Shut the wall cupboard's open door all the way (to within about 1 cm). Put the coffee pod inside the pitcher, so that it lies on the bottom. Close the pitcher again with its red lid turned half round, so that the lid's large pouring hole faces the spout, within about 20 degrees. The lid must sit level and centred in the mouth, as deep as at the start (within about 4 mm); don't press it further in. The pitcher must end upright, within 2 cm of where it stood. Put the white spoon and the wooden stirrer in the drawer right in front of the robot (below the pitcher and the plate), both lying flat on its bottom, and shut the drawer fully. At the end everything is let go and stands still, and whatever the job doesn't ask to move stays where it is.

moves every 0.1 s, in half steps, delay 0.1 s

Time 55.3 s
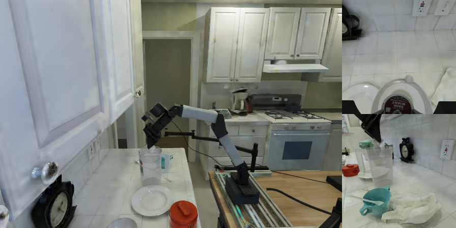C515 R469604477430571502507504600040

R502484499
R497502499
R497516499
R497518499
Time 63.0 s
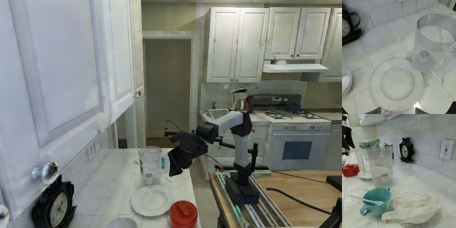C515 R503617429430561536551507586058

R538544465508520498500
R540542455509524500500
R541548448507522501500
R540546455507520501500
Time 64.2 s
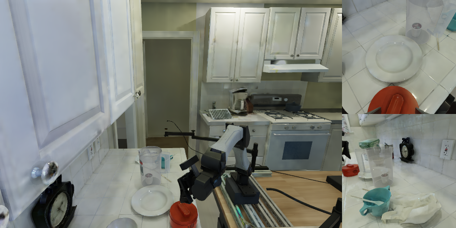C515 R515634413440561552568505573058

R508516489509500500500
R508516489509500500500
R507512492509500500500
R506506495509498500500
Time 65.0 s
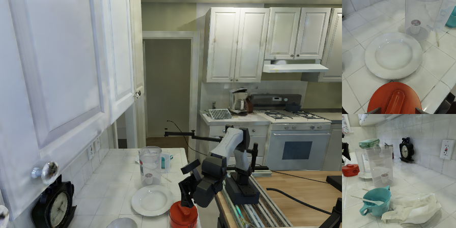C515 R515637412440560554570505572058

R504502498508498498500
R503502501505498497500
hold
hold
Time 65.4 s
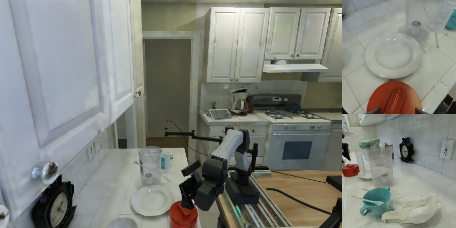C515 R516638411440558555569502573058

hold
hold
R489518501500506504500
R479538502502514508500
R478554500504516507500
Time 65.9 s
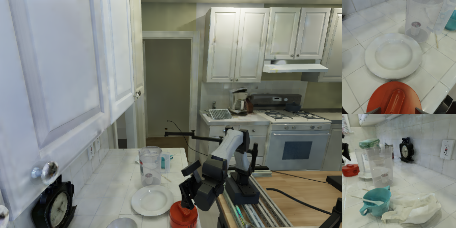C515 R515638411440558556569502572058

R484562499504516503500
R493540504503510501500
R496514505499508503500
R498502505496506502500
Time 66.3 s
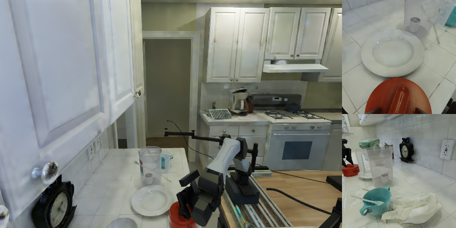C515 R514646410442555561573501569058

R498502505
R498504505498504501493
R498504505498504501493
R498504505497502499487
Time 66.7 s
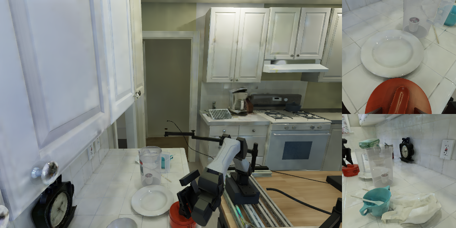C515 R514646410442555561573502568050

R498504505499502498487
R500504504499502498487
R503504501499500498487
R504504498499500498493
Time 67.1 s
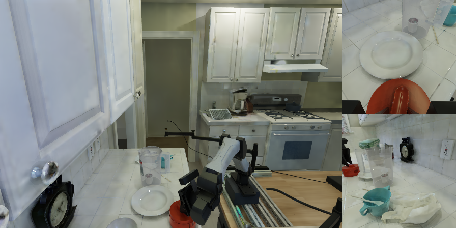C515 R513646411443554561574502567029

R505504497499500498487
R504504498499500498487
R504504498499500498493
R504504498499500498488
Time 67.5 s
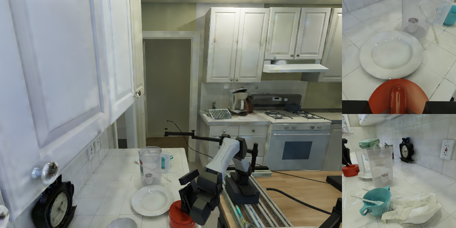C515 R513646411443555561574503567023

R504504498499500498493
R504504498499500498493
R500476496503488496493
R497450495506476495490
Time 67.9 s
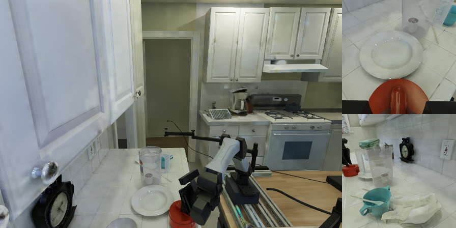C515 R513646411443555561574503567023

R489406501506464499490
R482364509506458504490
R466328522503460514490
R462352513497472520490
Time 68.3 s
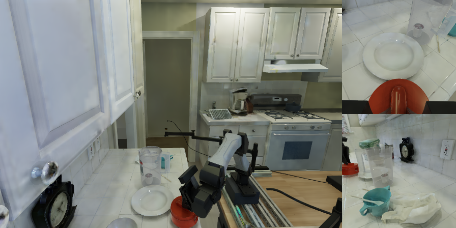C515 R514639412438555556563493577023

R455356530500476527490
R451364545507478526490
R451354554510474529490
R456368541505482527490
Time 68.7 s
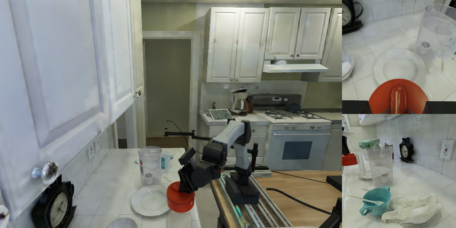C515 R509623416429553546552496585023

R455358548502480530490
R451356554504478529490
R447360577505478527490
R441358591502478526490
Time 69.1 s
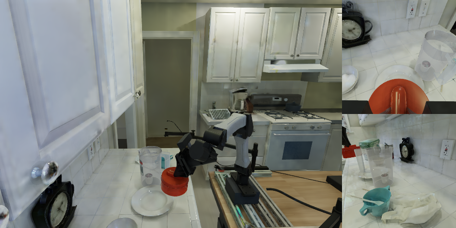C515 R503609423421547539543497590023

R445374589499480525490
R453394578500480522490
R457412565500482518490
R460424563499484516490
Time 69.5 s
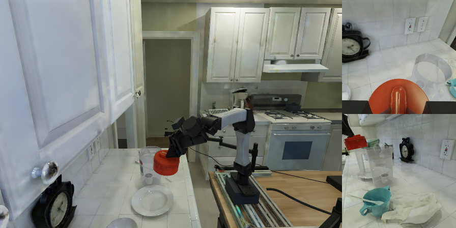C515 R495596439416542534538499593023

R460428568499486516490
R463422573498488519490
R477424552498490521490
R479430551498492521490
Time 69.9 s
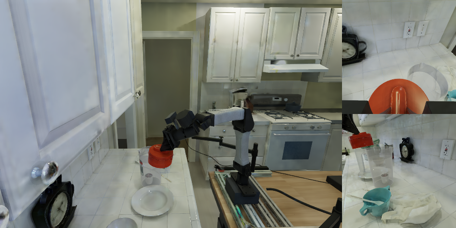C515 R488594450415542531534499594023

R476436558498494521490
R469442570497496520490
R476444562498498519490
R474450558500498518490
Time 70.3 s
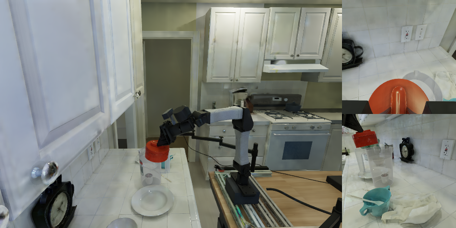C515 R483592460414541529533501595023

R474456549500496518490
R470460547499496516490
R471466549501498515490
R474470541502500513490
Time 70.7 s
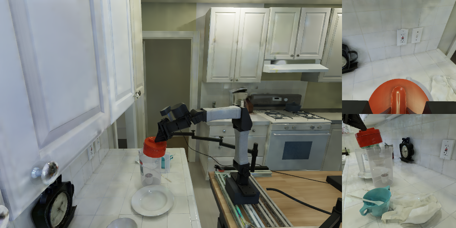C515 R480591468413540528532503595023

R474474529502500513490
R475476522504500512490
R477474521502500513490
R479470524503502514490
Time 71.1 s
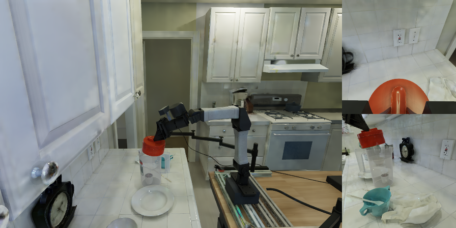C515 R478592473413540528532503595023

R480468526503502514490
R479468524503502514490
R479472524504502512490
R481472519504502512490
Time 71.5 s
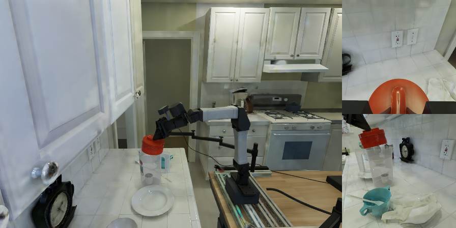C515 R477592476413540529533503594023

R483468515504502512490
R486466512504502512490
R487466509504502512490
R488466511504502512490
R488466511504502512490
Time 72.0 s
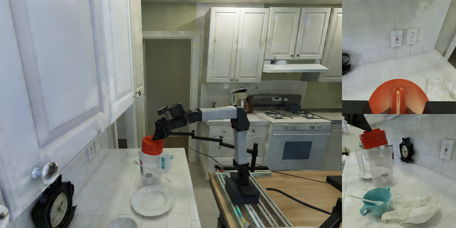C515 R476593477413540529533503594023

R487466509502502513490
R490468507501502511490
R495474503500502509490
R498484501
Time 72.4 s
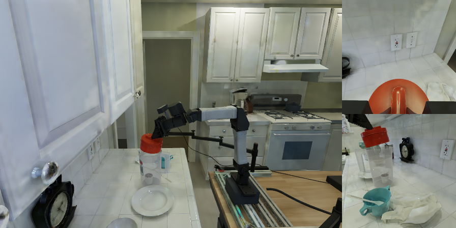C515 R475590477412536529533503594023

R501496502
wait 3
R498510501
R495520503501502502490
R500530500500502500490
